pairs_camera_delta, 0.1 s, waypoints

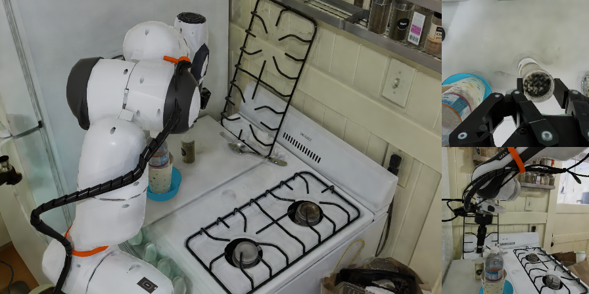R -98 -75 1470, -9 69 72, 81 -37 45, 42. Camera 1084, 0 -76 -65

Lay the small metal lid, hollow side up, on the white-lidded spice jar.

position x=+0 y=+16 z=+16 rotation rx=+0.3 ry=-0.2 rz=-0.5 grip=-10
